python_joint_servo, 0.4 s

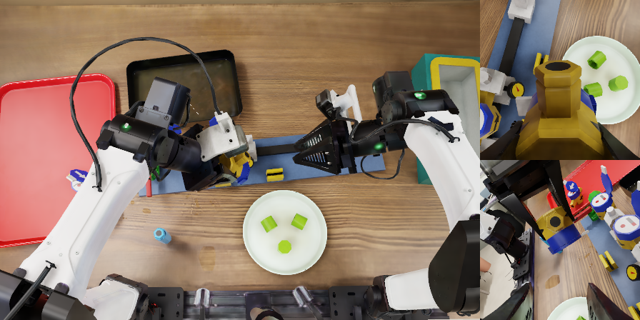R joints 3 93 69 -71 -70 -58, 260 -74 230, -9 94 -33, 81 -13 -57, 38. L joints -20 82 66 -57 37 46, 243 56 194, 3 -65 -76, -94 -28 20, 44. Camera 24 35 906, 31 0 -95, -1 -100 0
right.servo_j([0.049, 1.619, 1.199, -1.234, -1.222, -1.004])
right.gripper.move(0.038)
left.servo_j([-0.347, 1.425, 1.154, -1.001, 0.638, 0.801])
left.gripper.move(0.044)

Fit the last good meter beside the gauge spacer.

left.servo_j([-0.444, 1.427, 1.107, -0.859, 0.662, 0.645])
left.gripper.move(0.033)
